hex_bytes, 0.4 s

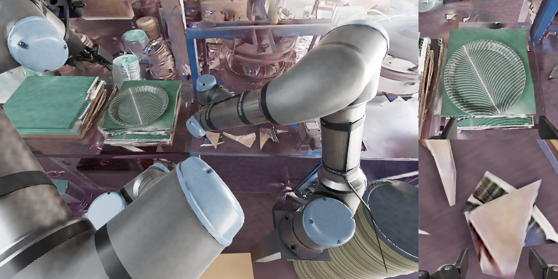R -26 761 595, 0 100 0, -62 0 -79, 68. L -360 338 525, 3 87 49, 100 -1 -4, 88. Camera 760, -2 81 58, 100 3 0

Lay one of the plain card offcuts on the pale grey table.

7FA808830800800800378800800800800800800001
